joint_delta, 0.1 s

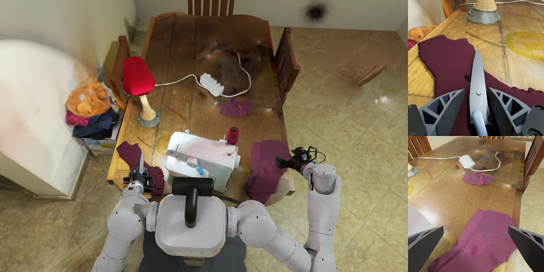R joints 42 39 -26 -119 42 50 47, 357 -413 267, 73 31 -61, 38 -92 -2, 89. L joints 131 -70 -97 -120 -27 23 13, 349 324 17, 81 12 -57, 14 -99 0, 43. Camera -182 -26 1272, 53 0 -85, 5 -100 3

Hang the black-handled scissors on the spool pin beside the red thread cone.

L500500500499499502500499
